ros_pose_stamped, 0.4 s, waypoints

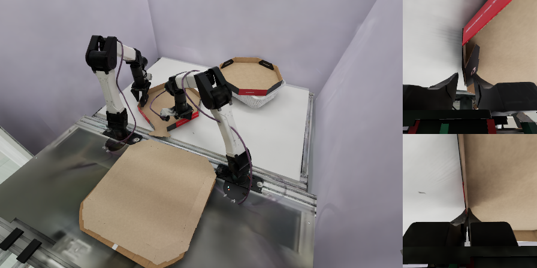R 227 42 19, -1 -2 -100, 50 87 -2, 1. L 254 363 29, -2 0 -100, 27 -96 -1, 35. Camera -439 -318 735, 61 26 -74, 40 -92 0
right_pose: {position: {x: 0.2268, y: 0.0421, z: 0.0192}, orientation: {x: -0.257, y: -0.966, z: 0.011, w: 0.000}}
right_gripper: {position: 0.0011}
left_pose: {position: {x: 0.2540, y: 0.3631, z: 0.0293}, orientation: {x: -0.991, y: -0.137, z: 0.010, w: 0.002}}
left_gripper: {position: 0.0350}

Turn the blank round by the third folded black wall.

right_pose: {position: {x: 0.2273, y: 0.0423, z: 0.0200}, orientation: {x: -0.258, y: -0.966, z: 0.011, w: -0.002}}
right_gripper: {position: 0.0000}
left_pose: {position: {x: 0.2513, y: 0.3647, z: 0.0139}, orientation: {x: -0.990, y: -0.138, z: 0.011, w: 0.000}}
left_gripper: {position: 0.0148}
